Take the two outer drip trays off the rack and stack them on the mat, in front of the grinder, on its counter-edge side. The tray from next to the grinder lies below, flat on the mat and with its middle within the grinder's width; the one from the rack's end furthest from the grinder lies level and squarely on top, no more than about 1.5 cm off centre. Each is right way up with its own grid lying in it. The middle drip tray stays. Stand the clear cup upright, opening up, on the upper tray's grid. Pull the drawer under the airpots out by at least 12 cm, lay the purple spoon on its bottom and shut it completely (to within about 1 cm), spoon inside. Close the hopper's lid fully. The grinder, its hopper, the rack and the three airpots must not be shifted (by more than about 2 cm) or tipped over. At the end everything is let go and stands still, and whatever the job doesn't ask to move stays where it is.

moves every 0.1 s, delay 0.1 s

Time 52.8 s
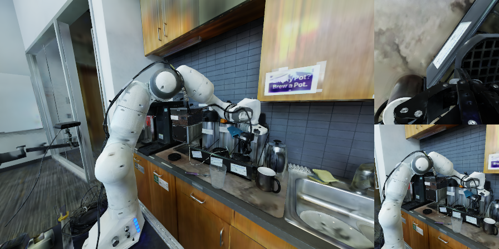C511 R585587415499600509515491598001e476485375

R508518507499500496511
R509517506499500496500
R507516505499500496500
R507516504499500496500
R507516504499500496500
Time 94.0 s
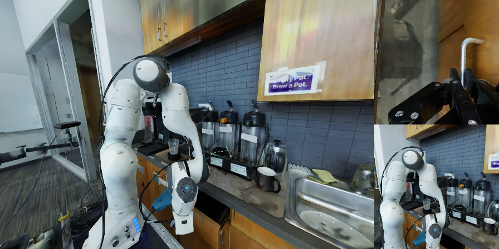C511 R487643372481587545563476574016e464478369

R540441483488501505506e428473434
R545440492487501503500e434480442
R546441506486500500500e440487453
R544443517487498498500
R535446539489494494500
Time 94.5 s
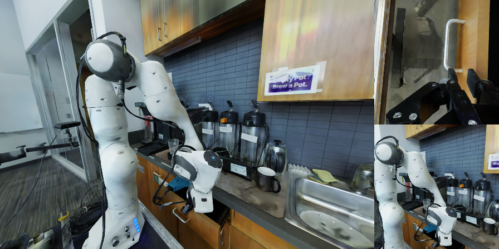C511 R500626369474592529563493578022e447471354

R526449554489490492500
R515455568489486489500
R507459577489483488500
R492473580490480487512
R481485580491478486512
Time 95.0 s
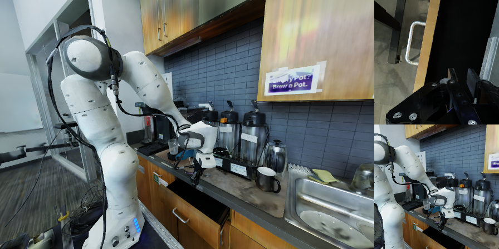C511 R508608395485598509548499588022e435470350

R476499569493479487522
R476508560495481488511
R485513545496486491510
R496516536497489494500
R509517527497494497500
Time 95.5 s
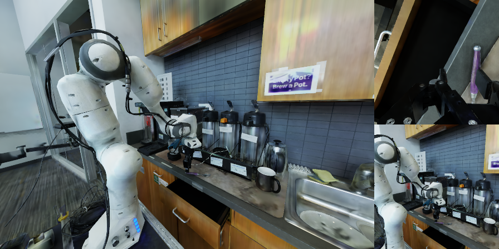C511 R499606420498600502527499596044e433470355

R519517522498496499500
R520514515
R517512510
R511510506
R507508504
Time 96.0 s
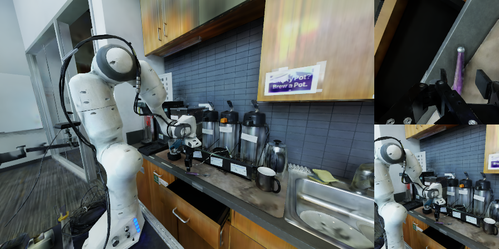C511 R503609425500600501525500597044e437470360

R506507503
R505506502
R505506502
R504506501
R503504501
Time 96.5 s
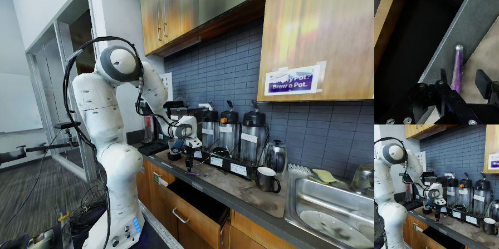C511 R504610425499600500525500597044e439470362

R502502500
hold
R500498499
R499498499
R499498499
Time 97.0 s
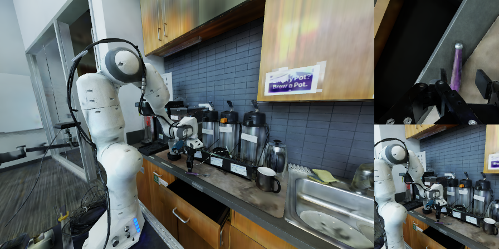C511 R505611426499600499524501597044e440470364

R499498499
R498498499
R498498500
R498498500
R498498500
R498498500
R498498500
R498498500
R498498500
R498498500
R498498499
R497499499
R497500499
R497501498
R497501498
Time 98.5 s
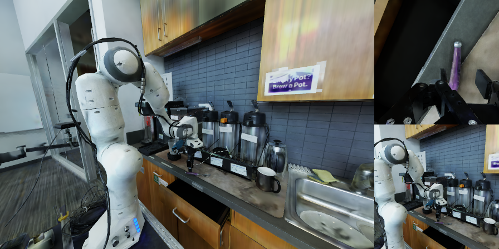C511 R505610426500600500524500597044e440470363

R497501498
hold
hold
hold
hold
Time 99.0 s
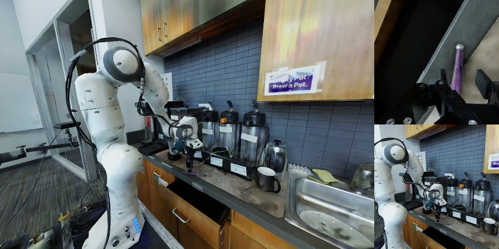C511 R504610425499600500524500597044e439470363

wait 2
R500503500500501500500
R500506500
R500509500
R501511501500502499500
R502513502
R503513503
R503515503
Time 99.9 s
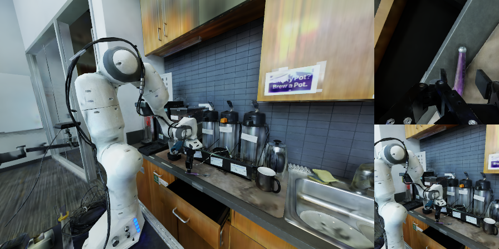C511 R503611425499600500524500597044e439470363

R504517504
R505519504
R505520504
R505519504
R505518504
